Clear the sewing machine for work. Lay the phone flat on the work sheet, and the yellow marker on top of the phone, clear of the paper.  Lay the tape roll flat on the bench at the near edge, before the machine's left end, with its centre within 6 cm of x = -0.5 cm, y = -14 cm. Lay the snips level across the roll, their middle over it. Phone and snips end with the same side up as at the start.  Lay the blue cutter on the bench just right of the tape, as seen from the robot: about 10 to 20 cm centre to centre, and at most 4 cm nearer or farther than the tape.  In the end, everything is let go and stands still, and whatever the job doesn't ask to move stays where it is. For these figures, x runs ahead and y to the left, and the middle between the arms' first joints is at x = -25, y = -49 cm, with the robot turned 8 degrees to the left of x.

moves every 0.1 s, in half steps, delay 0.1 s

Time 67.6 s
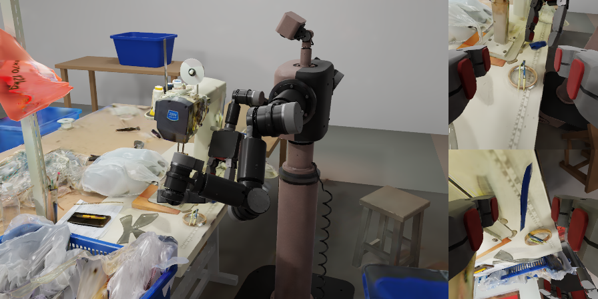C520 R489705675479585452571479432096e551641762 L469681621505543590600503493106e518649545

R508458518500502500505
R512442530502502499500
R521440545503502497500
R528442558505504496500
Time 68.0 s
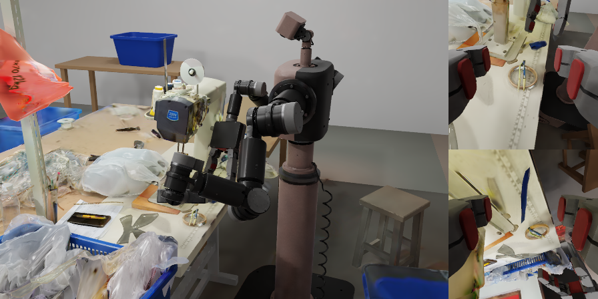C520 R492695681480586453570479431106e550639764 L469681621505543590600503493106e518649545

R526448558507504495500
R524450553507502495500
R515464537
R508478520502502499500e487478527
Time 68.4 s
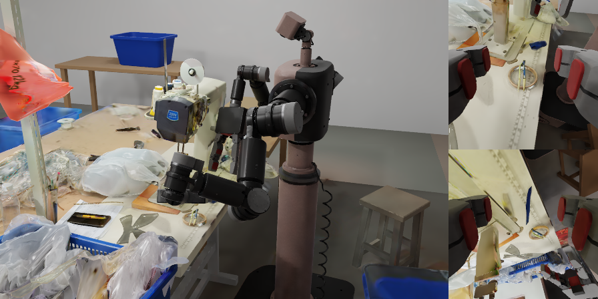C520 R497685693482589458567480429106e547635767 L469681621505543590600503493106e518649545

R504490509e490482524
R499498507
hold
hold
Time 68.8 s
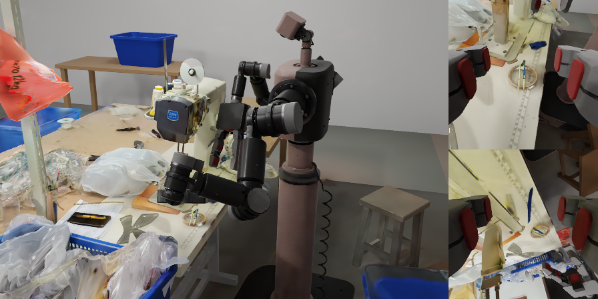C520 R497683695481589459566480428106e546632770 L469681621505543590600503493106e518649545

hold
hold
hold
hold
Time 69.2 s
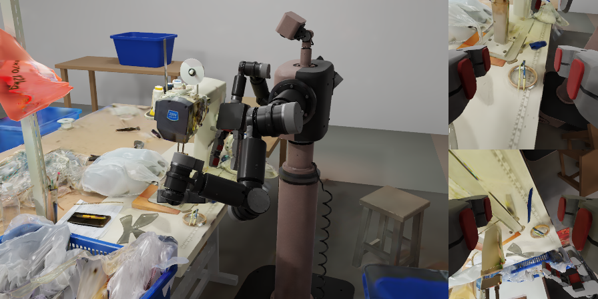C520 R498683695482589459566480428106e546632770 L469681621505543590600503493106e518649545

hold
hold
hold
hold
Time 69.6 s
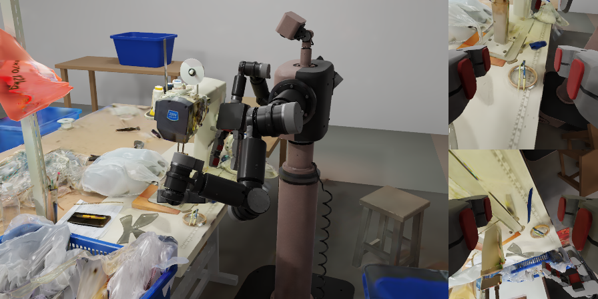C520 R498683695482589459566480428106e546632770 L469681621505543590600503493106e518649545

hold
hold
hold
hold
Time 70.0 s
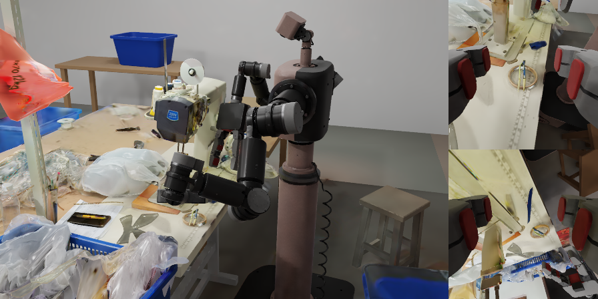C520 R498683695482589459566480428106e546632770 L469681621505543590600503493106e518649545

done
